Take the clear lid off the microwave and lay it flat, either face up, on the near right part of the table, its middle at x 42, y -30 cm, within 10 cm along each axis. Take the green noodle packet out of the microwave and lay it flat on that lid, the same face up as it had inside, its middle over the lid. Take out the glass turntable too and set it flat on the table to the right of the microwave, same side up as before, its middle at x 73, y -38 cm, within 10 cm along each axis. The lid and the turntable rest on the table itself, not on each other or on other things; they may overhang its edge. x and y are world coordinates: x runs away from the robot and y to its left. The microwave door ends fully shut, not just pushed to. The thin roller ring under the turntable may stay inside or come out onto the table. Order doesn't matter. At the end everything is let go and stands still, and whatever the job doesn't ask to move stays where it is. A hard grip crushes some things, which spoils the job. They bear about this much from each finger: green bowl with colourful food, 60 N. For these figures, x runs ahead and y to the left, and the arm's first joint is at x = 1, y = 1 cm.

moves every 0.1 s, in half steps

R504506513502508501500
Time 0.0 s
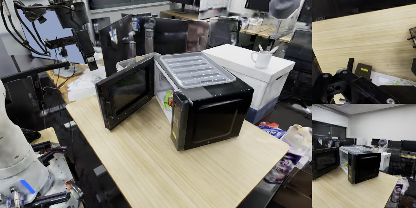C536 R456564381518598489455519587088e342509325

R510510526506516500500
R520522552511530503490
R529530577518540503490
R536538592519548507484
R541538594519552507492
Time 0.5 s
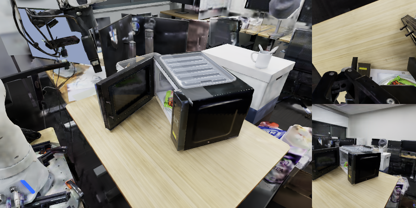C536 R458569390516598494472511595076e346505329

R543534596519554509487
R546530597521554506492
R546528597521554506487
R544528597523554506493
R544528597523556508487
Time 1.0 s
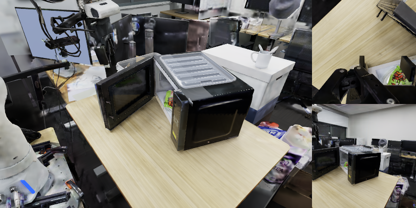C536 R465576406512599501504498600059e356498339

R544528597523556508492
R544528597521554506486
R544528597521554506492
R545530599521554506483
R545530599523554508489
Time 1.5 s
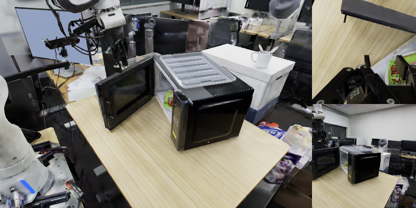C536 R471583422512599510536486592040e367493348

R539546588521546506489
R531560576516538506500
R526570565514530506500
R516580552510522505500
R508586539507514504500
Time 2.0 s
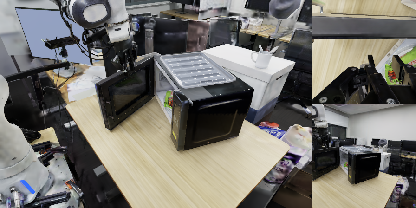C536 R475594434512598515553481582034e377491355

R487578541505516503500
R468564547504520501500
R450540555504530499500
R439518560504536499500
R434506559501544498500
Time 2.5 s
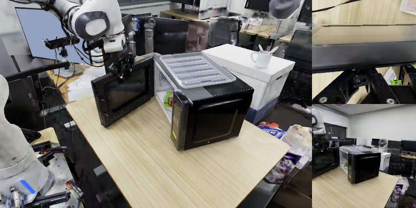C536 R467605444512598515565481573034e382491360

R436500559501550496500
R448496555500550494500
R459492550498548494500
R475488541498540494500
R488486537499534496500
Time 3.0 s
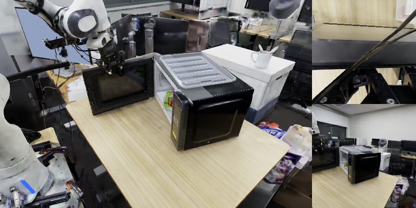C536 R455606455516598512583480552034e379492362

R495488531499528496500
R496490528498524499500
R496492528498520499500
R497494526498518501500
R497496526498516501500
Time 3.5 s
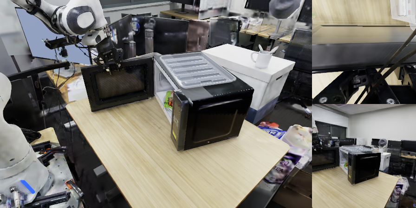C536 R453605459519598510589478540034e379492364

R501496523496514501500
R501496523496512501500
R501496523496512501500
R501496518498510501500
R504496513498506501500
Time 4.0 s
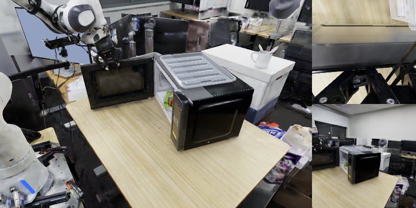C536 R452605462519598508591479535034e380492365

R507496508
R508496506
R506496507
R506496507
R506498507
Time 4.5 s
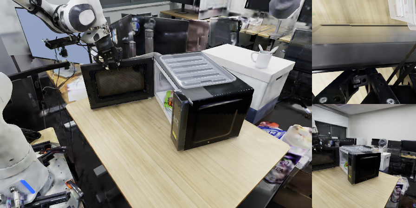C536 R452604462520598508592479534034e381492365

R504498505
R502500506
hold
hold
hold
